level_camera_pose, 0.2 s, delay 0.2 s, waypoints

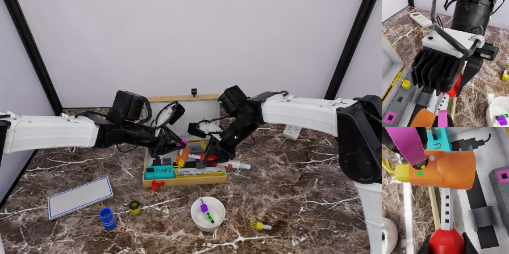R 43 570 528, -61 80 -2, 15 14 98, 30. L -32 510 525, 84 49 21, 31 -13 -94, 7. Camera 663, -1 65 76, 100 1 0
R511642382439580498515514598030 L492628381584549521531487406007

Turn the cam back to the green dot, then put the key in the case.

R511643381440580498516514598017 L493629381589544489495485401001
